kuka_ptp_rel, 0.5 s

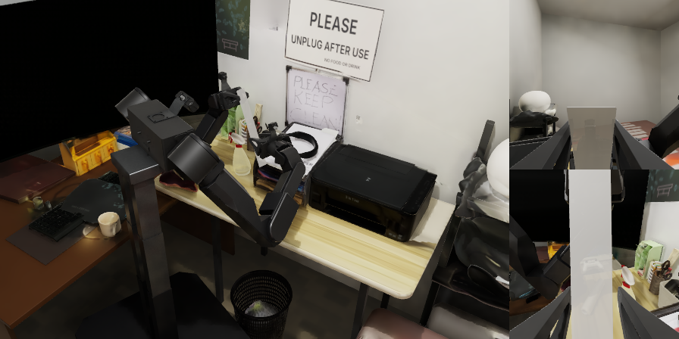R joints -33 19 27 -90 -76 60 47, 380 4 328, -11 99 1, 99 11 -2, 46. L joints 29 -3 4 106 90 -45 -64, 370 76 478, 7 -91 42, -100 -9 -1, 39. Camera -548 -1258 1255, 49 67 -56, 81 -59 0

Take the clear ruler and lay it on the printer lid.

R: PTP_REL {A1 0.00, A2 0.17, A3 0.13, A4 -0.01, A5 -0.32, A6 0.17, A7 0.18}
R: GRIP(0.0)
L: PTP_REL {A1 0.00, A2 0.00, A3 0.08, A4 -0.12, A5 0.10, A6 -0.02, A7 0.00}
L: GRIP(0.0)
